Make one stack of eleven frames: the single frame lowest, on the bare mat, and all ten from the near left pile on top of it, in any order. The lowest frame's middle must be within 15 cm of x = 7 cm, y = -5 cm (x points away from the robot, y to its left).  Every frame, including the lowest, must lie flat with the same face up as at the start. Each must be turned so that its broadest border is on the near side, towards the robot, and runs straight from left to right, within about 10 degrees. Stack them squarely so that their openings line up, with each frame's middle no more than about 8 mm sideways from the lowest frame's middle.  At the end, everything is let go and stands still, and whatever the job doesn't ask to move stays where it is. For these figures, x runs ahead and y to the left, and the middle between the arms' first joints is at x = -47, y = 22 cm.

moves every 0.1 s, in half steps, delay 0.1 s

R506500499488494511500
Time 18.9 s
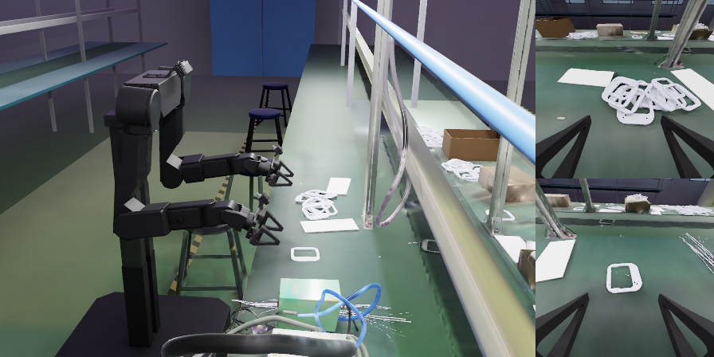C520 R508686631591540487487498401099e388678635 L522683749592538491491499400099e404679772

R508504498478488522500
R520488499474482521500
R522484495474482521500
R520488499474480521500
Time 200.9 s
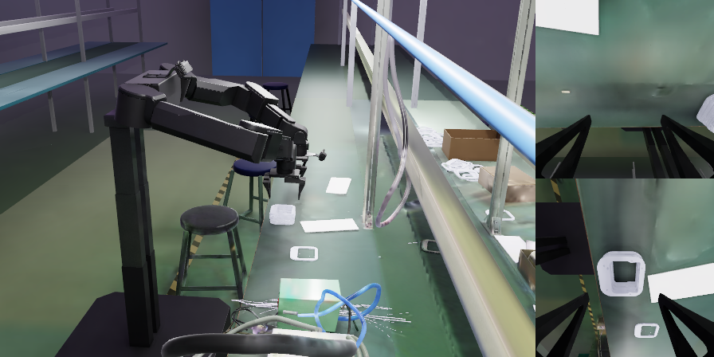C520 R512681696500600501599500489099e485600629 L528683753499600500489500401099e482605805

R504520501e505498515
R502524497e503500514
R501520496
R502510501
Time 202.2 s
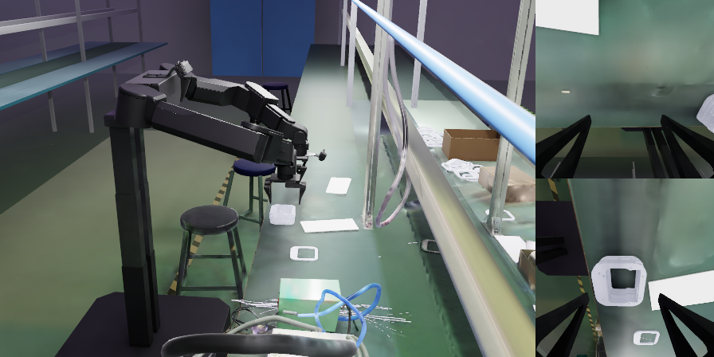C520 R513686696501600501599499490099e486602632 L528683753499600500489500401099e482605805

R497506501
hold
hold
hold
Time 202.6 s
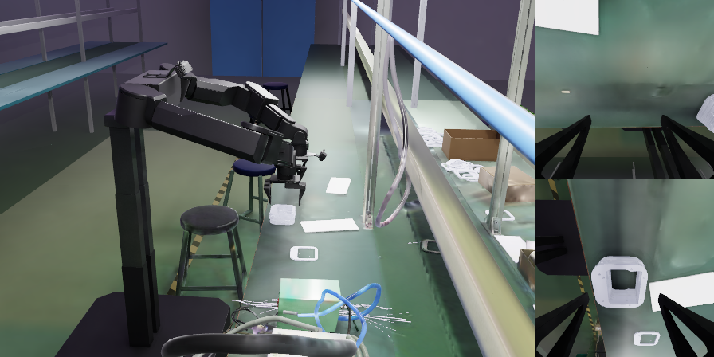C520 R512686696501600501599500490099e486602632 L528683753499600500489500401099e482605805

R493504500
R488506500
R483508501
R486502500
R490500501
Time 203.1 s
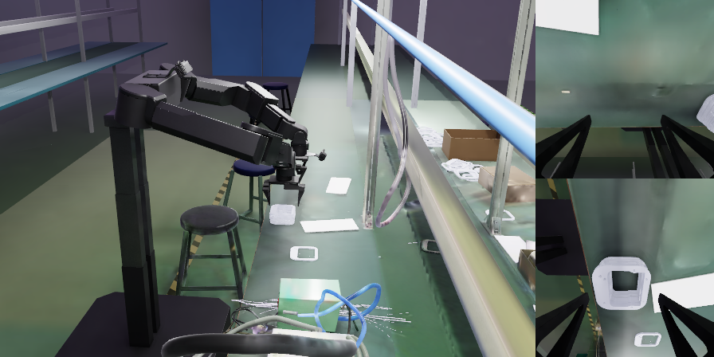C520 R511688697501600500599499490099e486603632 L528683753499600500489500401099e482605805

R496498499
R496498499
R496498499
R496498499
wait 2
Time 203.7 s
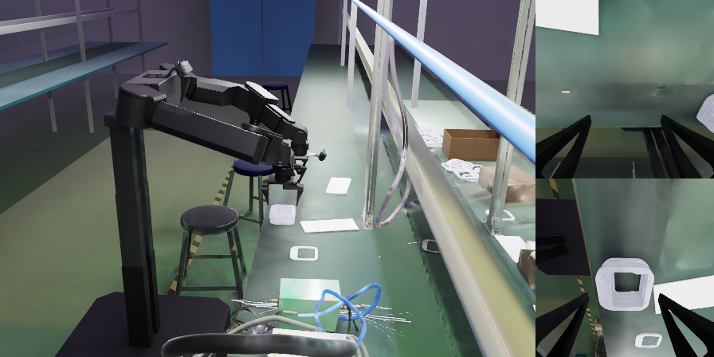C520 R510688697500600501600500491099e486603632 L528683753499600500489500401099e482605805

hold
hold
hold
hold
hold
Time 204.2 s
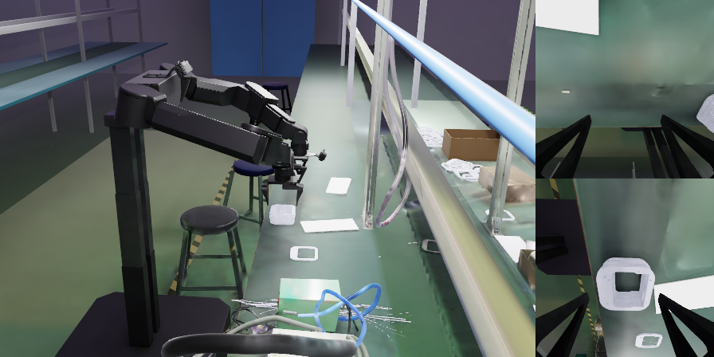C520 R510688697500600501600500491099e486603632 L528683753499600500489500401099e482605805

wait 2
R501510498498502499500
R502520494
R499528494
R498532496
R504532498
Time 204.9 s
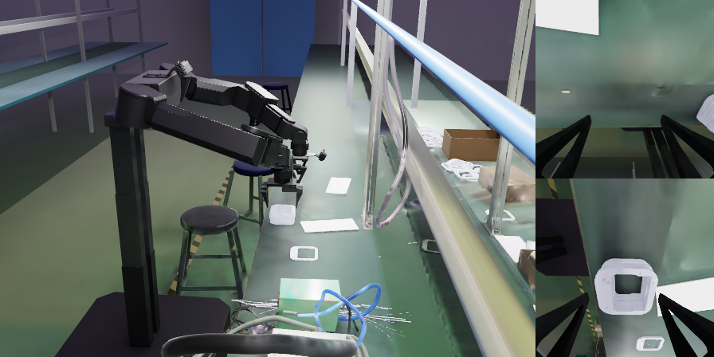C520 R510690696501600501600499490099e485604632 L528683753499600500489500401099e482605805

R506530499
R503530499
R501528506
R501522506
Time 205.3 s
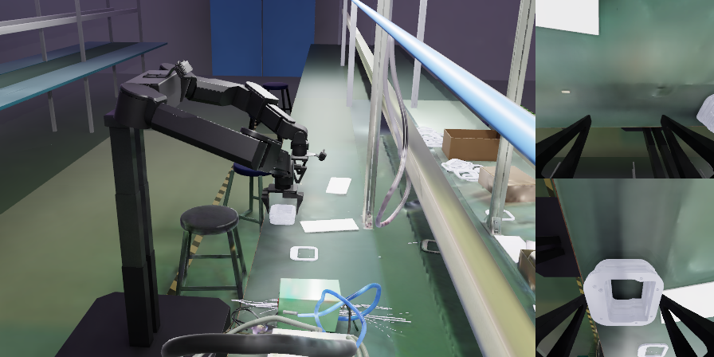C520 R510695695501600500599499489099e485607633 L528683753499600500489500401099e482605805

R502518504
R502518504
R502520504
R499516504
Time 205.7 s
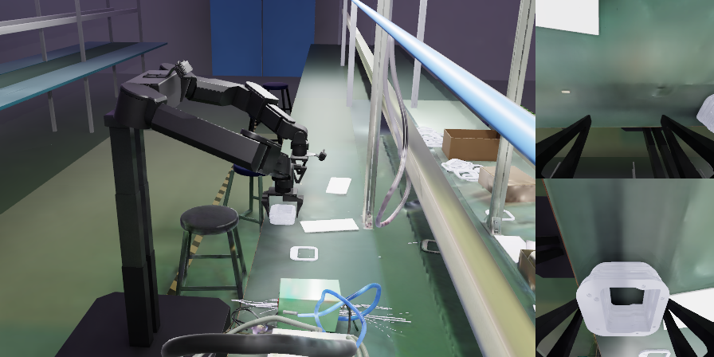C520 R511698695501600500599499489099e485609634 L528683753499600500489500401099e482605805

R501512506
R502510504
R502510504
R499508504
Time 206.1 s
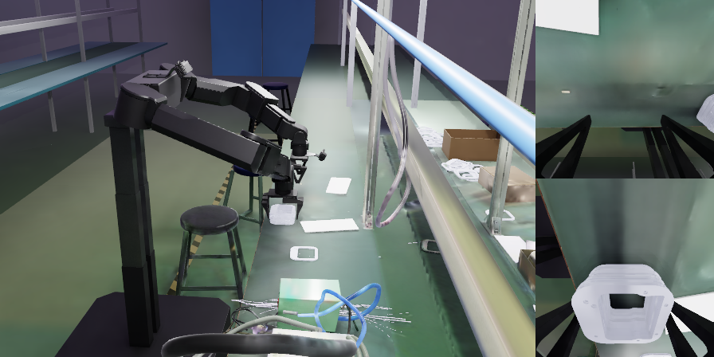C520 R511700695501600500599499489099e485610634 L528683753499600500489500401099e482605805

R501506506
R501506506
R501506506
R501506506
R499504504
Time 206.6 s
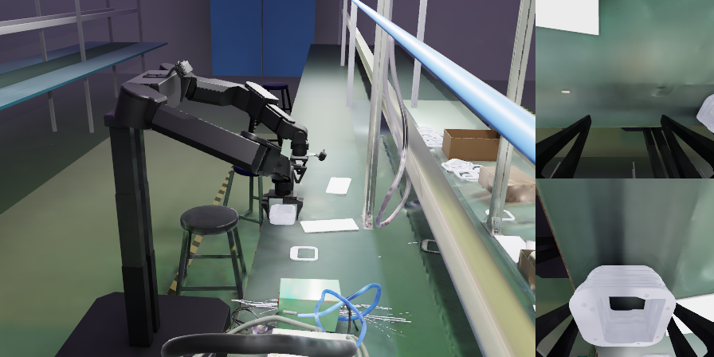C520 R511700695501600500599499489099e485610635 L528683753499600500489500401099e482605805

hold
hold
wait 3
R500500500500500500474
R500500500500500500474
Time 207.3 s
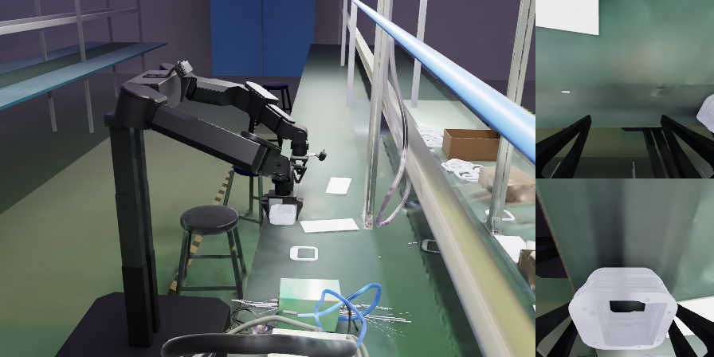C520 R511701696501600500599499489093e485610635 L528683753499600500489500401099e482605805

R500500500500500500487
R500500500500500500489
R500500500500500500489
R500500500500500500489
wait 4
R500490500
R500482500
R501464503
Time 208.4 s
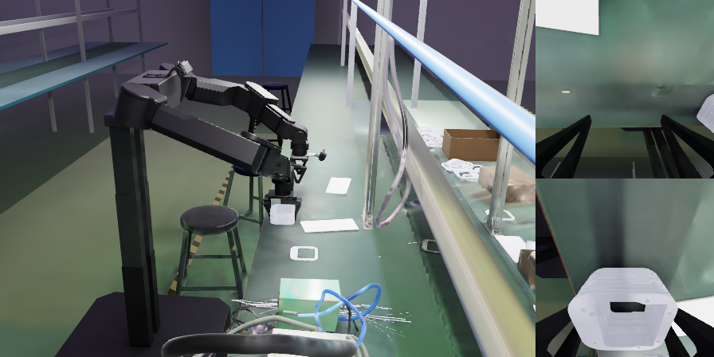C520 R511701696501600499599499489086e485610635 L528683753499600500489500401099e482605805

R501448503
R504454505
R512466500
R507482500
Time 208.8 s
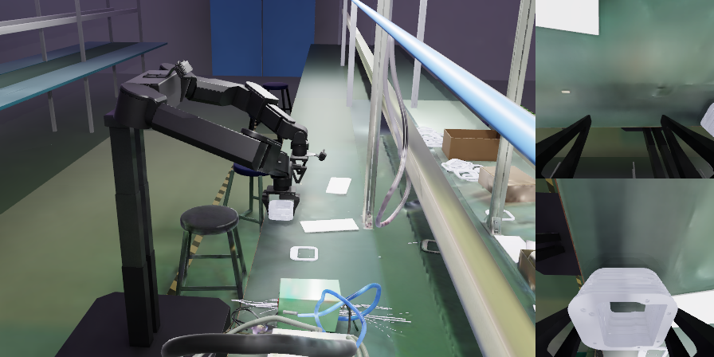C520 R509697696500600498600499491086e485608635 L528683753499600500489500401099e482605805

R504484501
R504484501
R504484501
R507486500
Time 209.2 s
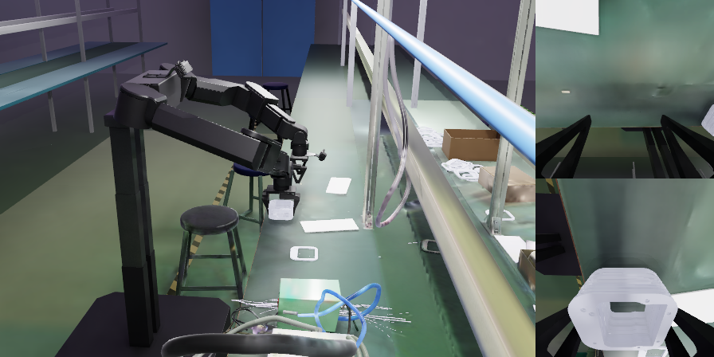C520 R509696696500600499600500491086e485608634 L528683753499600500489500401099e482605805

R507490500
R502496501
hold
hold
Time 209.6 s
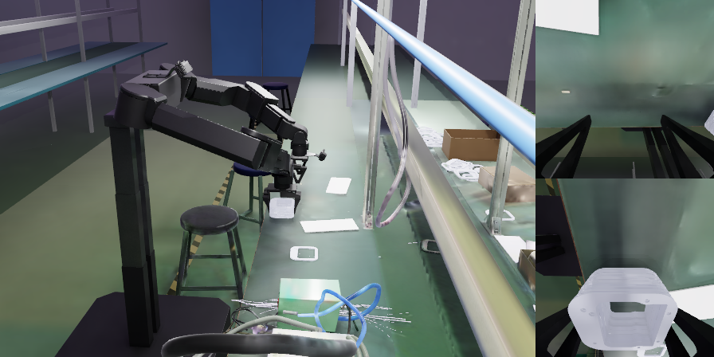C520 R510695696501600500600499490086e485607633 L528683753499600500489500401099e482605805

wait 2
R507494471
R514490442
R521490432
R521494432
R517498434
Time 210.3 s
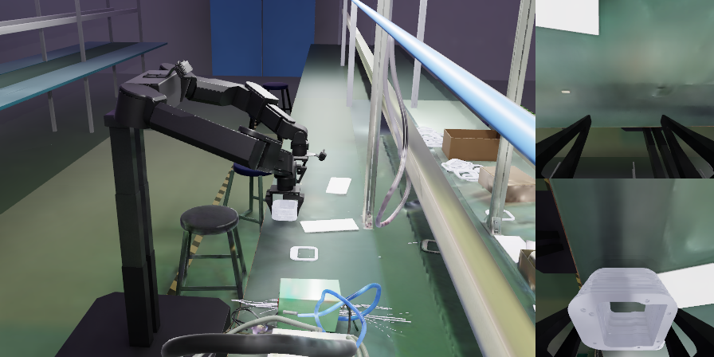C520 R512693686500600500599500489086e484604626 L528683753499600500489500401099e482605805

R515502441
R521502428e483498460
R522502423e483500460
R522504431
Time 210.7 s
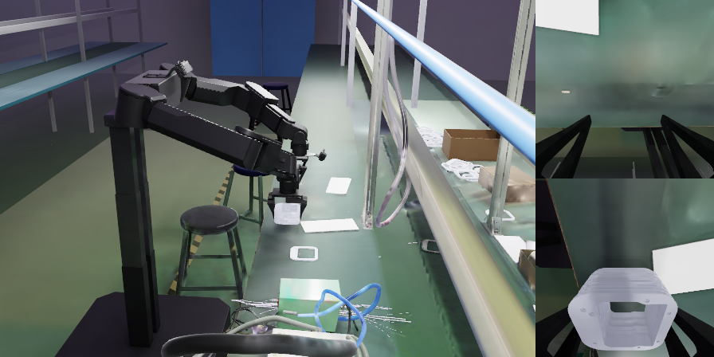C520 R514692675500600501600500491086e481602619 L528683753499600500489500401099e482605805

R521508428
R521506428
R523502429
R527502422496502499490
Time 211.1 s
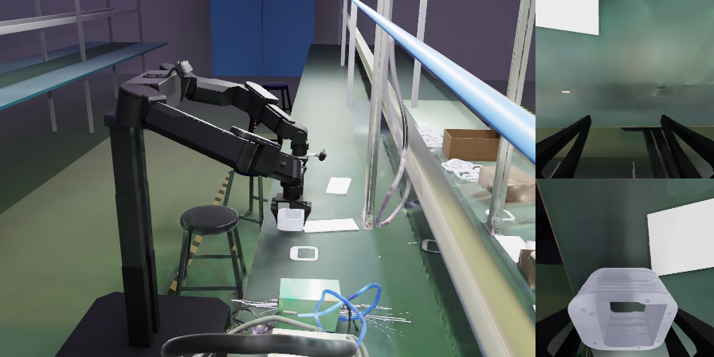C520 R517692663499600502600501491086e478601612 L528683753499600500489500401099e482605805

R524502420
R525506423494504498490e487502477
R523506417494506498490e485504476
R522506423
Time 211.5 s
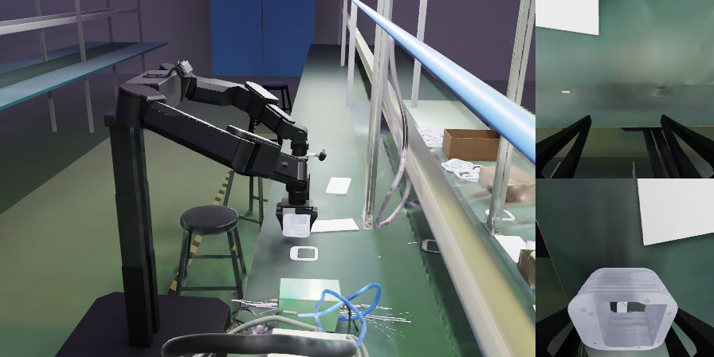C520 R521691650500600501600500492086e476599608 L528683753499600500489500401099e482605805

R516510429
R515512433496504499490
R511510443
R510510449
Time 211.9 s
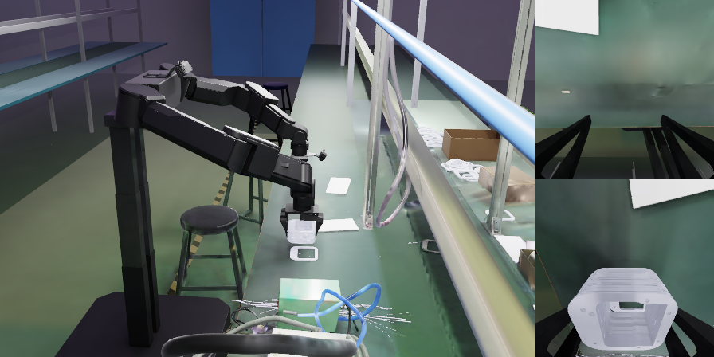C520 R524691640500600502600500492086e474599605 L528683753499600500489500401099e482605805

R509508453
R508506459
R507506464
R505504470
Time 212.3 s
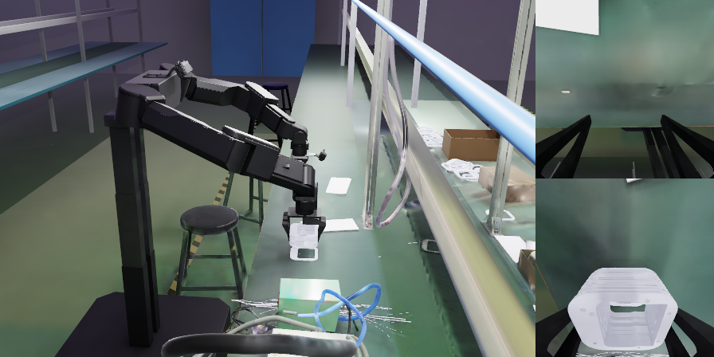C520 R525692634500600502600500491086e474599604 L528683753499600500489500401099e482605805

R504510479
R501516484
R500518486
R498522489
